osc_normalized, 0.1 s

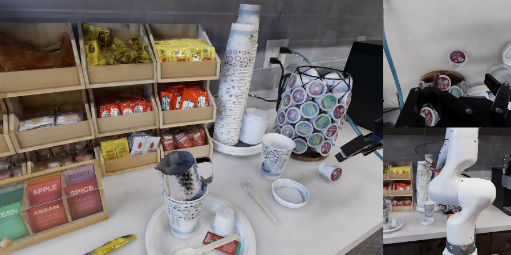R 508 -72 99, 47 -5 -88, 10 100 -1, 89. Camera 251 529 436, 79 -40 -48, -43 -90 4

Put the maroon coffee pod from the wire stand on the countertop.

[0.003, 0.000, 0.000, 0.001, 0.001, 0.004, -0.99]
